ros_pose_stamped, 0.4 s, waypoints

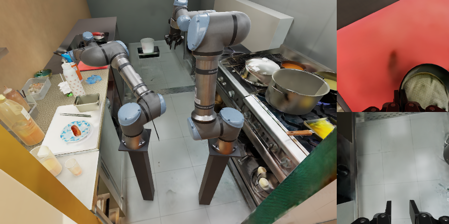R 602 67 306, 28 16 -95, 18 -98 -12, 28. L 813 816 81, 40 32 -86, 86 -45 23, 5. Camera -593 0 800, 72 7 -69, 7 -100 -2
right_pose: {position: {x: 0.6016, y: 0.0670, z: 0.3058}, orientation: {x: -0.983, y: -0.079, z: -0.147, w: 0.071}}
right_gripper: {position: 0.0281}
left_pose: {position: {x: 0.8128, y: 0.8156, z: 0.0809}, orientation: {x: -0.811, y: -0.523, z: -0.261, w: 0.027}}
left_gripper: {position: 0.0055}

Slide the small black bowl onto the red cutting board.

right_pose: {position: {x: 0.6016, y: 0.0669, z: 0.3057}, orientation: {x: -0.983, y: -0.080, z: -0.146, w: 0.070}}
right_gripper: {position: 0.0282}
left_pose: {position: {x: 0.8130, y: 0.8160, z: 0.0814}, orientation: {x: -0.810, y: -0.523, z: -0.262, w: 0.026}}
left_gripper: {position: 0.0258}
